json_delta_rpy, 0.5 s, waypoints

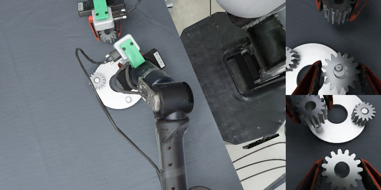R 265 -146 69, 12 62 -77, 98 -19 0, 42. L 242 -55 69, 14 -63 -76, -97 -23 1, 42. Camera 294 153 823, -6 -16 -99, -93 38 0

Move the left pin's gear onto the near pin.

{"right": {"position": {"x": 0.1, "y": 0.1, "z": 0.0}, "grip": 0.30}, "left": {"position": {"x": 0.9, "y": -1.1, "z": -1.9}, "rotation": {"roll": 0.8, "pitch": -0.5, "yaw": 0.5}, "grip": 0.30}}
